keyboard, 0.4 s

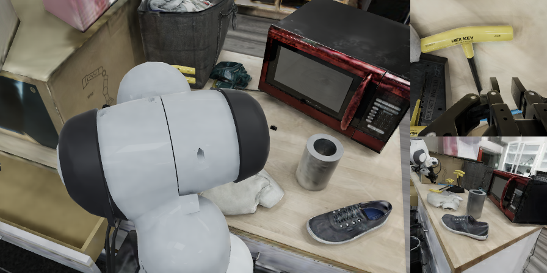R -194 772 632, -17 86 47, -95 -1 -32, 22. Camera 854, 0 76 66, 100 1 0

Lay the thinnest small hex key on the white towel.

> d42 r6 w20 i3 e6
